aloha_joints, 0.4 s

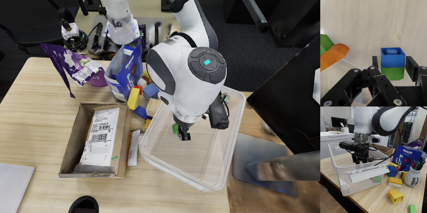R joints 2 33 25 -106 -19 136 126, 572 272 26, -1 -1 -100, 100 6 -2, 47. Camera 753 194 554, -46 1 -89, 1 100 1
[0.042, 0.576, 0.436, -1.859, -0.338, 2.365, 2.192, 0.54]

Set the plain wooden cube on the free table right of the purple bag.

[0.028, 0.534, 0.452, -1.863, -0.313, 2.332, 2.178, 0.59]
